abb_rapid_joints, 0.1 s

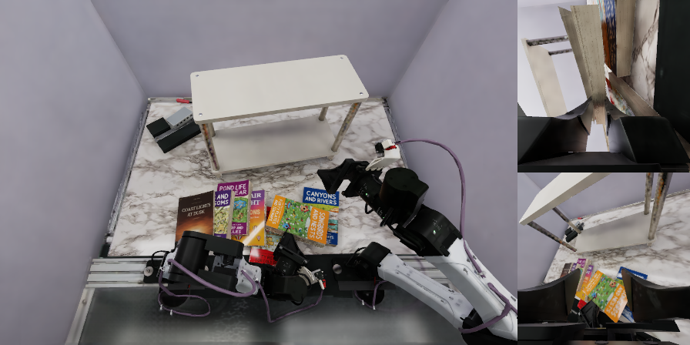R joints 38 34 47 -29 16 29, 210 -172 282, 89 37 -28, 25 -88 -40, 87. L joints -101 116 40 44 -67 64, 102 -64 61, 84 -50 -22, -16 16 -98, 21. Camera -110 43 851, 49 -1 -87, -1 -100 0
T_ROB_R: MoveAbsJ [38.4,33.9,47.2,-29.1,15.8,28.5], vmax, fine, tool0;
T_ROB_R: g_MoveTo 87.0;
T_ROB_L: MoveAbsJ [-101.0,115.7,40.3,44.3,-67.2,64.1], vmax, fine, tool0;
T_ROB_L: g_MoveTo 20.9;

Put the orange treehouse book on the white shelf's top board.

T_ROB_L: MoveAbsJ [-100.8,104.7,41.8,37.5,-67.0,67.6], vmax, fine, tool0;
T_ROB_L: g_MoveTo 0.0;
